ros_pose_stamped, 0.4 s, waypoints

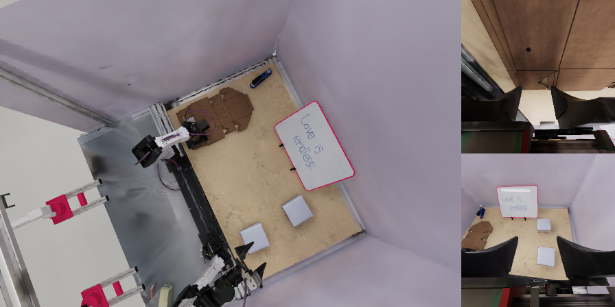R 196 -277 454, 97 8 -21, 7 -100 -6, 89. L 160 293 16, -1 0 -100, 100 -6 -1, 69. Camera 236 43 1490, 4 8 -100, 89 -45 0
right_pose: {position: {x: 0.1957, y: -0.2770, z: 0.4539}, orientation: {x: -0.777, y: -0.008, z: -0.627, w: 0.046}}
right_gripper: {position: 0.0890}
left_pose: {position: {x: 0.1597, y: 0.2929, z: 0.0158}, orientation: {x: -0.729, y: -0.684, z: 0.005, w: 0.003}}
left_gripper: {position: 0.0691}

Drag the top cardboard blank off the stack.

right_pose: {position: {x: 0.1957, y: -0.2771, z: 0.4541}, orientation: {x: -0.777, y: -0.008, z: -0.628, w: 0.046}}
left_pose: {position: {x: 0.1620, y: 0.2937, z: 0.0145}, orientation: {x: -0.729, y: -0.684, z: 0.000, w: 0.000}}
left_gripper: {position: 0.0577}
